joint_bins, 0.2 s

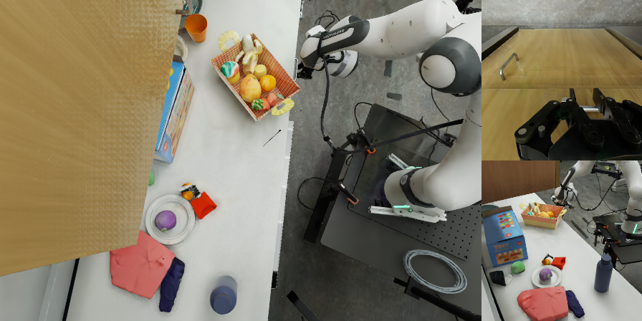R joints -41 38 11 -120 44 168 -93, 523 -303 -125, 32 10 -94, -29 96 0, 34. Camera 496 343 995, 8 -18 -98, -91 -41 0

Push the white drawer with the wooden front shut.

125 124 131 124 130 130 125 214
